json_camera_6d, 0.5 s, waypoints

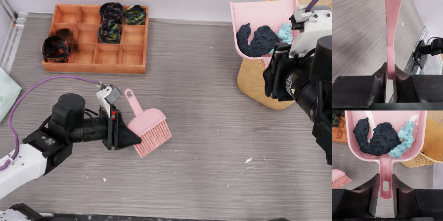R 217 -79 570, -8 -57 82, 100 -9 4, 25. L -79 70 757, 87 -8 48, 48 26 -84, 10. Camera 863, 2 -40 -92
{"right": {"position": [0.217, -0.079, 0.570], "rotation": [-0.049, -0.815, -0.577, 0.996, -0.087, 0.038], "gripper": 0.025}, "left": {"position": [-0.079, 0.070, 0.757], "rotation": [0.060, -0.962, -0.267, 0.482, 0.262, -0.836], "gripper": 0.010}}

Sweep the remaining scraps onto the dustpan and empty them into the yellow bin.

{"right": {"position": [0.311, -0.160, 0.600], "rotation": [0.476, -0.723, -0.501, 0.845, 0.534, 0.032], "gripper": 0.000}, "left": {"position": [-0.093, 0.092, 0.744], "rotation": [0.080, -0.994, -0.070, 0.264, 0.088, -0.961], "gripper": 0.000}}
